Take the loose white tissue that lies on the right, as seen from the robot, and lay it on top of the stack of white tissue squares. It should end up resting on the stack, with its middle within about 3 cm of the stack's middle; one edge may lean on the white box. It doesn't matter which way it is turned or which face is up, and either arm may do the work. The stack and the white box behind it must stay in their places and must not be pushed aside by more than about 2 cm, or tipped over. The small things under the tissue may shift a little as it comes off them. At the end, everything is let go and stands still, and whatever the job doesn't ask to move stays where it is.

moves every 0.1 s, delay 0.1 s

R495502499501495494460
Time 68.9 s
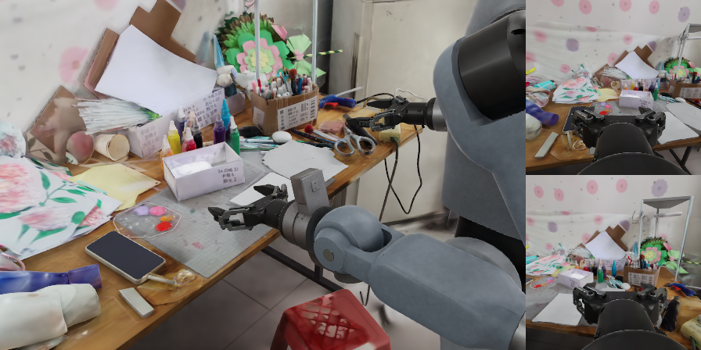C532 R551643540419524554556500583103e683624444 L482648460439528574577500563104e594625341

R491504499501490488460
R489501501503488487460e513502554
R490502501503488487460e512499557
R491506499503488486471
R491506499503488487484
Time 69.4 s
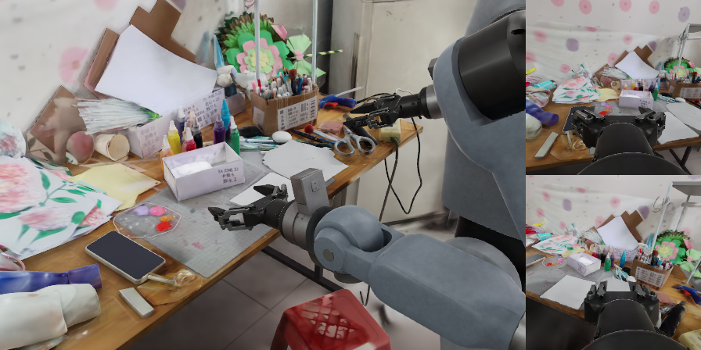C532 R548647539418542540539488591044e687624463 L482648460439528574577500563104e594625341

R492508499502488487495
R494510500502488486500
R494510500502488486500e505473576
R495510501502488486500e510441605
R498513503504488485500
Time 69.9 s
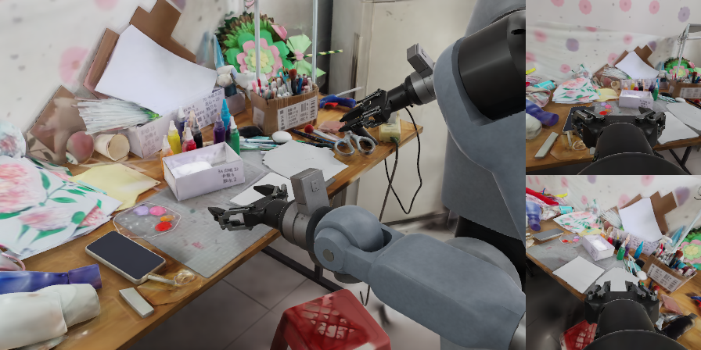C532 R544652537424560523514480597034e687616495 L482648460439528574577500563104e594625341

R499514503504488485500
R498513501503488485500e475436571
R498511505503488486500e468439560
R498510507504488486500
R498510507504489486500
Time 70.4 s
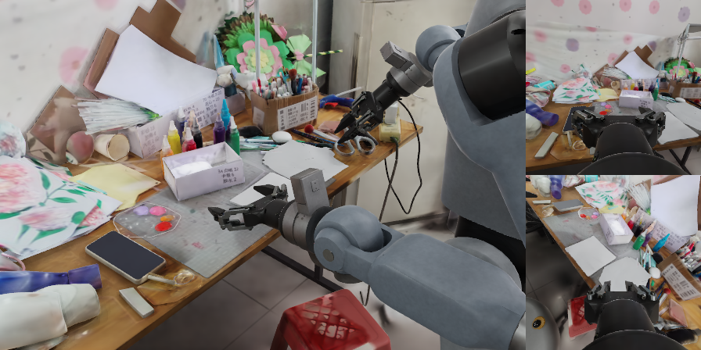C532 R542659536438578510486477596034e678584535 L482648460439528574577500563104e594625341

R498509506504488486500
R499511508504487484500e449446532
R499511509504487484500e444447527
R499510511504487484500e443451521
R498508512504488485500
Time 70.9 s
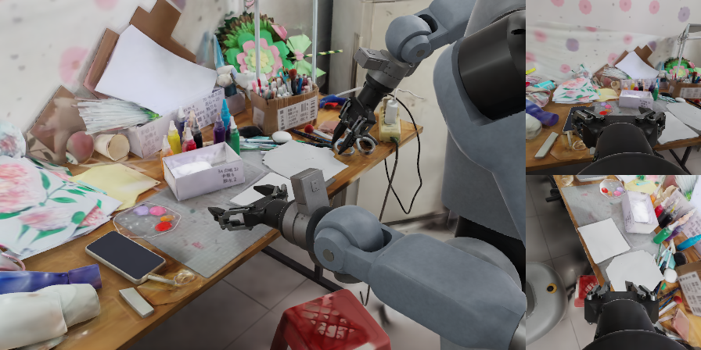C532 R542666535458591501460481590034e656562550 L482648460439528574577500563104e594625341

R498510507503489486500
R499511506503489486500
R500511506503489486500e447474500
R499511506503489486500e444474496
R499511506503489486500
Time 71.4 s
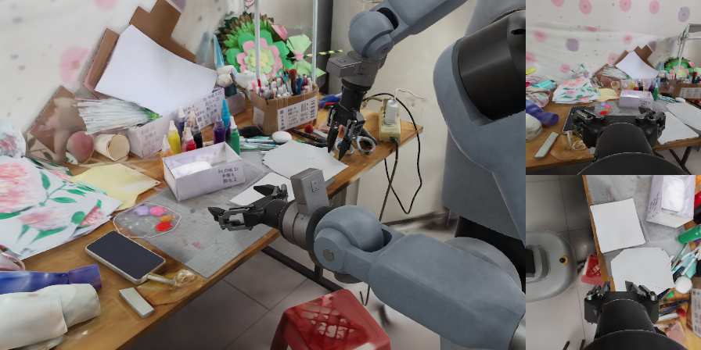C532 R542672535483599498438491578034e630548553 L482648460439528574577500563104e594625341

R499511506503492491500
R498510506502496496500
R501509503501498497500e476486493
R501509501501498497500e473483491
R500506505502497497500
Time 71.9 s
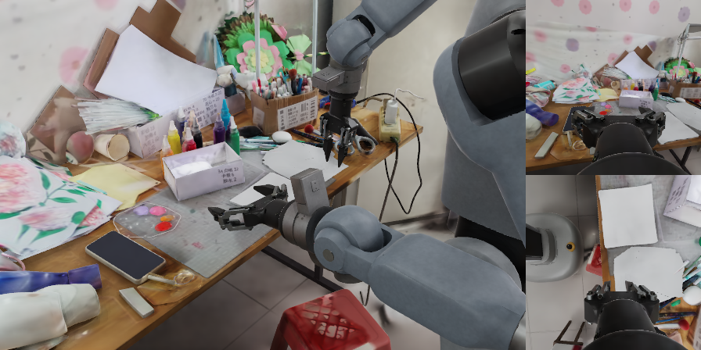C532 R542678535496600499429498570034e612543550 L482648460439528574577500563104e594625341

R500506504501498497500
R500506502
R501504501e486491494
R502502501e488490494
R500499504
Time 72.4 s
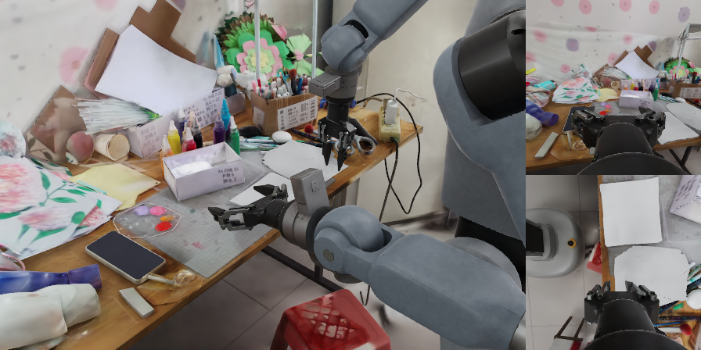C532 R542680536499600499428500569034e605540548 L482648460439528574577500563104e594625341

hold
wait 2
R501503499500501500500
R502505498500502500500
R504506497500503499500e490495495
R503507497e486492493
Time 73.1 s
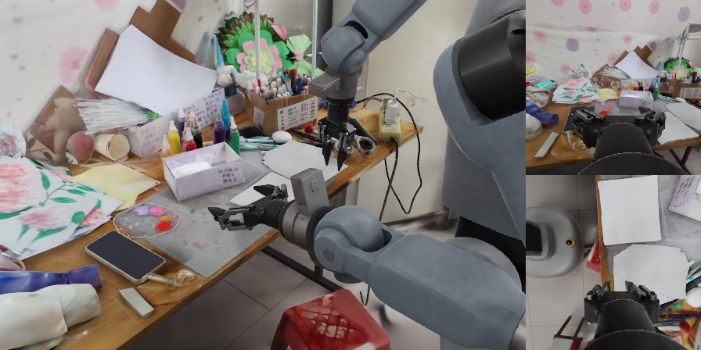C532 R542681536499600500429500570034e604539547 L482648460439528574577500563104e594625341

R501506500
R501505501
R500506501
R501508500e486495493
R501506500e483492491
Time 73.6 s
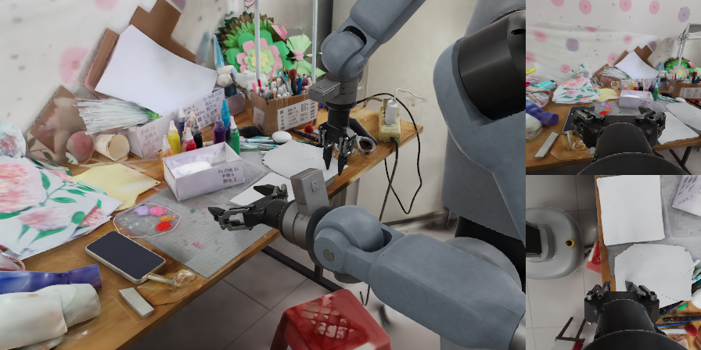C532 R543684535500600500430500571034e600538545 L482648460439528574577500563104e594625341

R501505502
R500507502
R500500500
hold
hold
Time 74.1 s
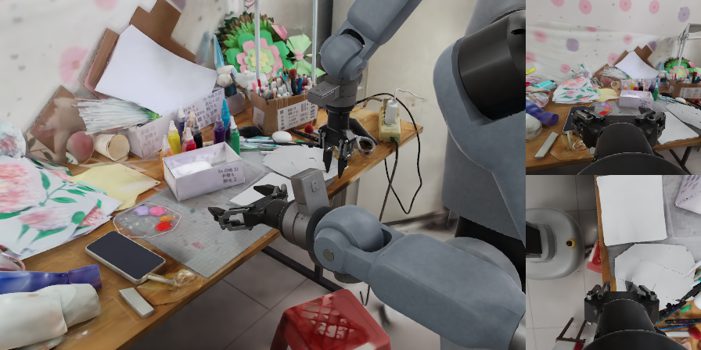C532 R543685535500600500430500571034e596536543 L482648460439528574577500563104e594625341

hold
R501500500499500500466
R501500500499500500466
R501500500500500500477
R500500501500500500492
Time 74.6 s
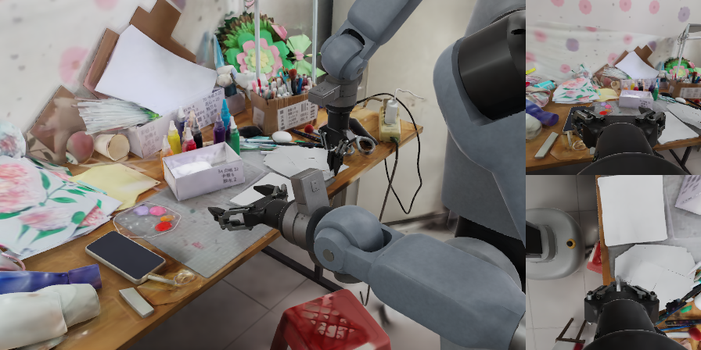C532 R543685535500600499429500571009e596536543 L482648460439528574577500563104e594625341

R501500500500500499492
R500500500500500500492
hold
hold
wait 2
R499482499500504500492
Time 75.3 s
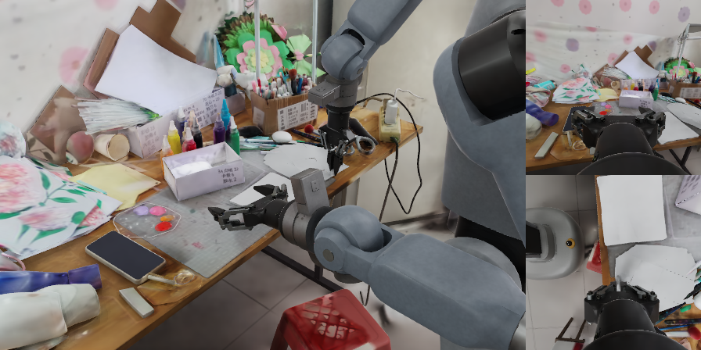C532 R543685535500600500429500571009e596535543 L482648460439528574577500563104e594625341

R499464498500508501492
R492454496500513503492
R490455492499518503492e513467492
R485459485499519503492e504470489
R482463483501518502492
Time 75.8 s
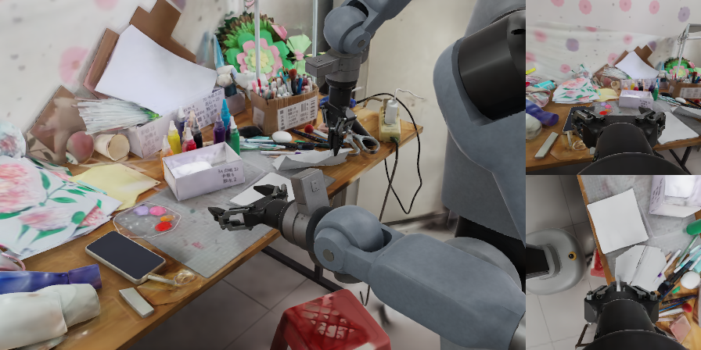C532 R541668533497600499448500586009e602525542 L482648460439528574577500563104e594625341

R480472476500516502492
R477479475500514502492e483480482
R483486481500510501492e479480479
R481492483501510501492
R479496479501514502492
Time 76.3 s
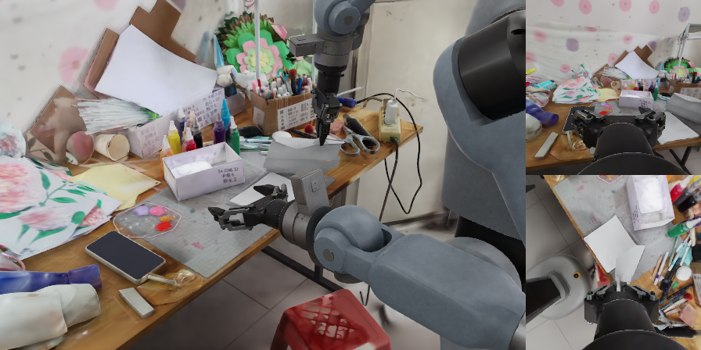C532 R531656522494600500474499597008e597516535 L482648460439528574577500563104e594625341

R480497478500511502492e476490480
R481502478500511501492e473492478
R479507480501514501492
R481507481500510502492
R483511481500510502492
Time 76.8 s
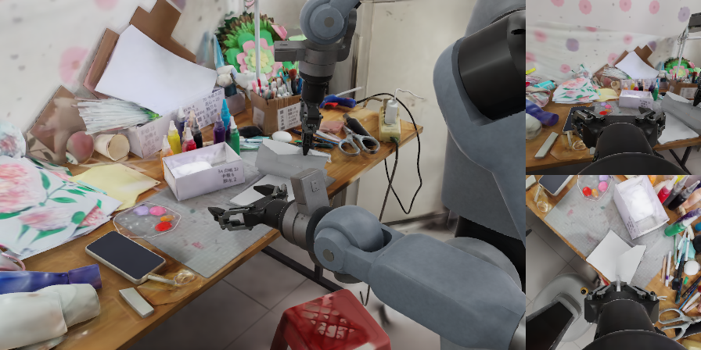C532 R521657512492600501498498600008e586515527 L482648460439528574577500563104e594625341

R480516479500514502492
R483514480500511501492e489527508
R484516483500511501492e493535515
R482521480498515502492
R485519481498511501492
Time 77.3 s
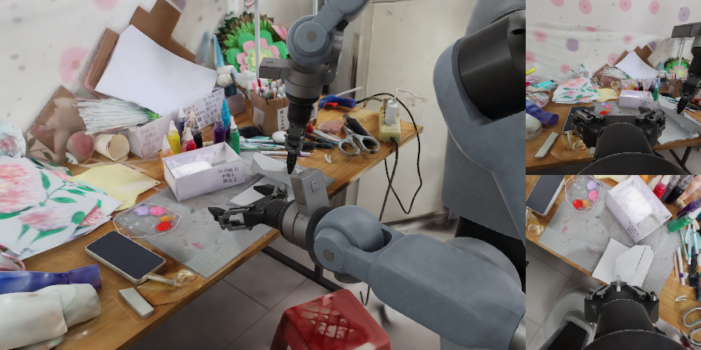C532 R513665503490599504521498598008e579526528 L482648460439528574577500563104e594625341

R485518483500508501492e491536507
R483519485500507501492e494543511
R487520480498506501492
R491510490499504501492
R492507491e501526507
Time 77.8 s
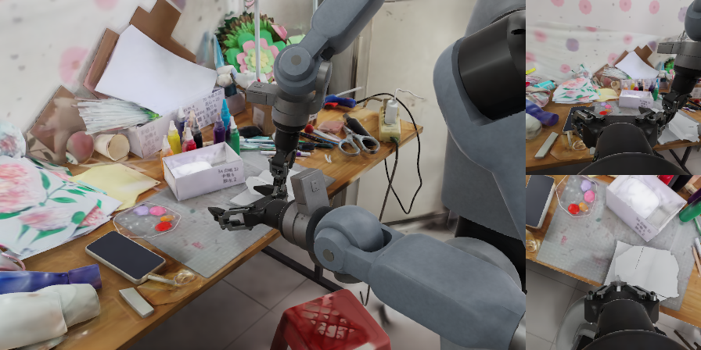C532 R507675496489599505535500594008e573541529 L482648460439528574577500563104e594625341

R491509493e503533509
R493511489
R494507492
R493504494e503524504
R494504495e507530507
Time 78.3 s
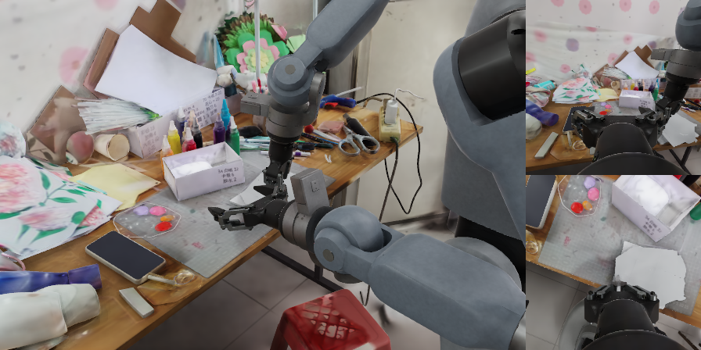C532 R504679492489599505535499594008e573551531 L482648460439528574577500563104e594625341

R496506493
R496505494
R495504495e504523502
R496502496e505521503
R499502497
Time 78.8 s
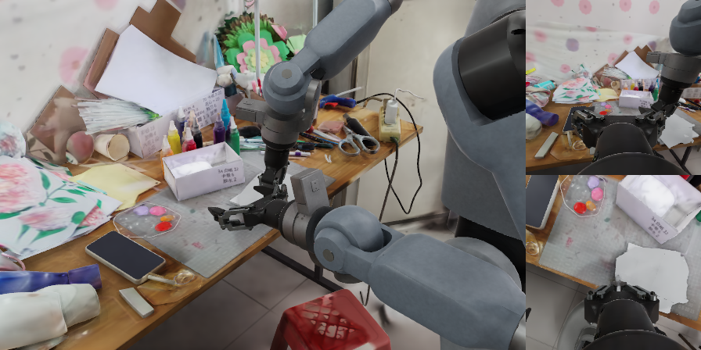C532 R502681490489599505535499594008e575561532 L482648460439528574577500563104e594625341

hold
R499498500
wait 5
R500500500500500500514
R500500500500500500512
R500500500500500500510
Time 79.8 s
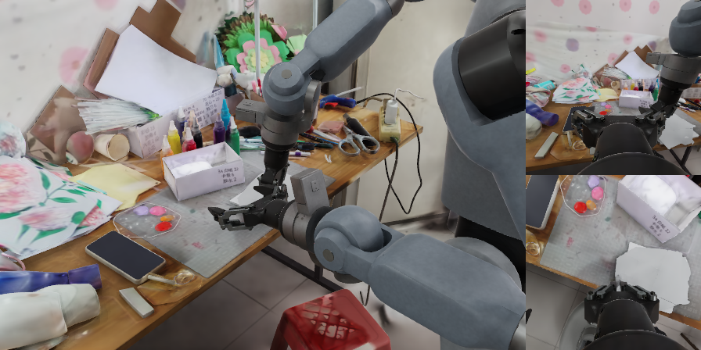C532 R502681490489599504535500594013e575563533 L482648460439528574577500563104e594625341

hold
hold
hold
hold
R500496500500500500514
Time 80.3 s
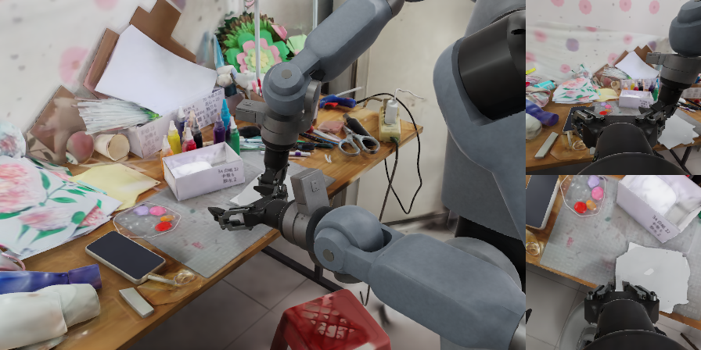C532 R502681490489599504535500594019e576563533 L482648460439528574577500563104e594625341

R500492500500500500514
R499475502500500500510e510502508
R500460503e515499512
R501453505
R503453509
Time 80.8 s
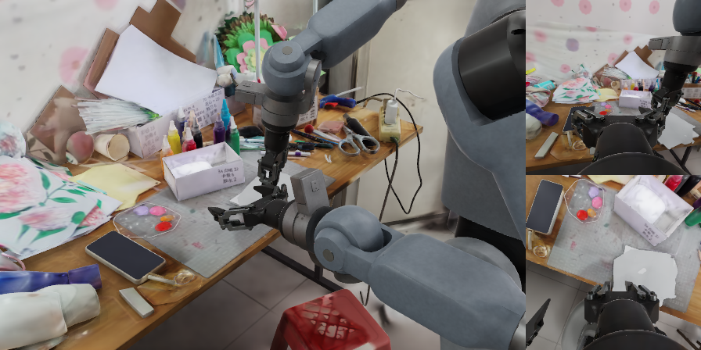C532 R502670491490599504535500593033e579562536 L482648460439528574577500563104e594625341

R501471508e511493508
R499491502e505504503
R502503496
R501502499
hold
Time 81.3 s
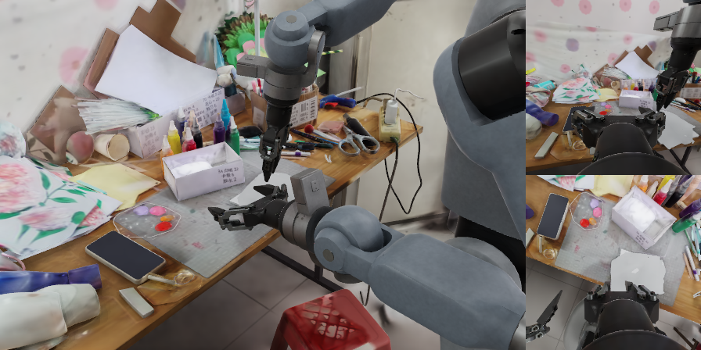C532 R502660494489599504535500594033e583559539 L482648460439528574577500563104e594625341

hold
hold
hold
hold
hold
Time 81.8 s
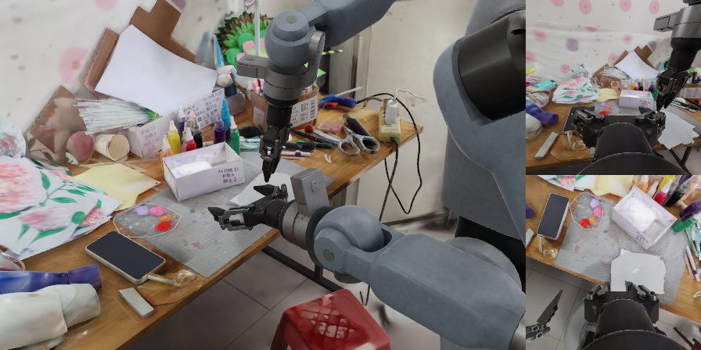C532 R502660494489599504535500594033e583559539 L482648460439528574577500563104e594625341

hold
hold
hold
hold
hold
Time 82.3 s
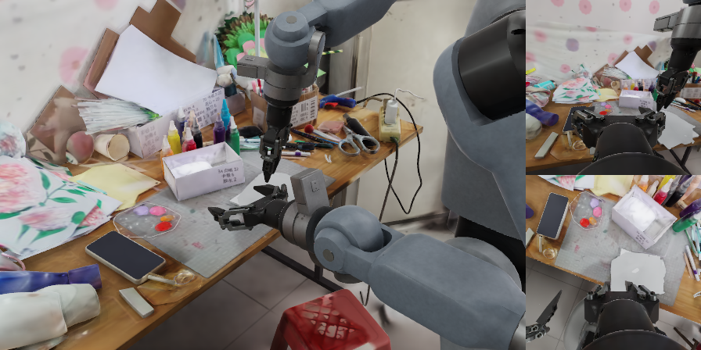C532 R503660494489599504535500594033e583559539 L482648460439528574577500563104e594625341

done
